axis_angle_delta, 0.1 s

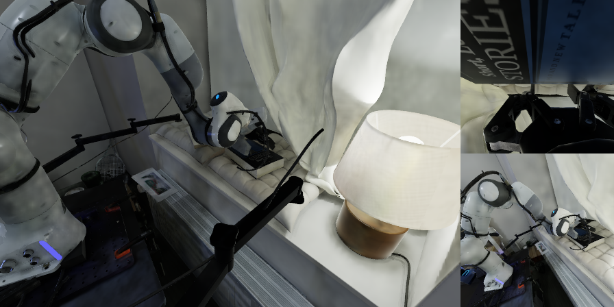R 775 22 97, 71 1 -70, -3 100 -1, 63. Camera 205 -550 537, 47 71 -52, 84 -55 0

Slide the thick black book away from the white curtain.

position: -2.2 -0.2 -0.2; rotation: 0.17 0.99 0.01 3.0; gripper: 6.3
